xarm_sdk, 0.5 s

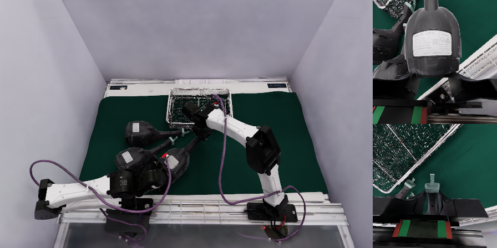R 321 -1 89, 36 -12 -92, -61 -78 -13, 33. L 113 160 105, 62 -38 -69, -63 -76 -15, 73. Camera -172 13 964, 54 6 -84, 5 -100 -4
right.set_servo_cartesian([321.5, -1.4, 89.4, -171.8, -21.0, -40.8])
right.set_gripper_position(326)
left.set_servo_cartesian([112.7, 159.5, 105.2, -167.8, -45.1, -48.6])
left.set_gripper_position(722)

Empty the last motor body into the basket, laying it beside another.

right.set_servo_cartesian([315.6, 21.1, 39.8, -182.3, -17.7, -29.5])
right.set_gripper_position(0)
left.set_servo_cartesian([94.5, 159.9, 66.7, -177.9, -40.8, -32.2])
left.set_gripper_position(316)
